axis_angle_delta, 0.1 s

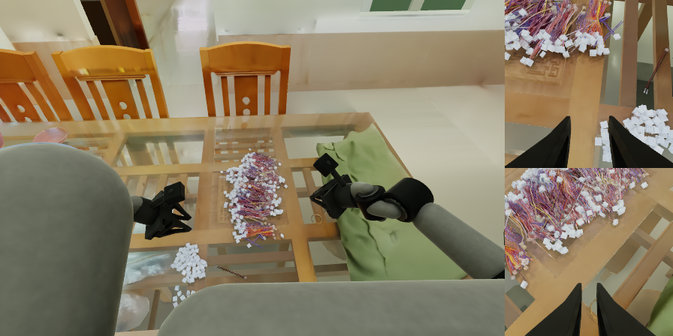R 467 -117 113, 51 49 -71, 70 -72 0, 12. L 402 223 95, 13 -70 -71, -98 -18 -1, 31. Base. Camera 63 58 654, 69 -1 -73, -2 -100 0

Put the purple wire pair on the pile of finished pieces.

done
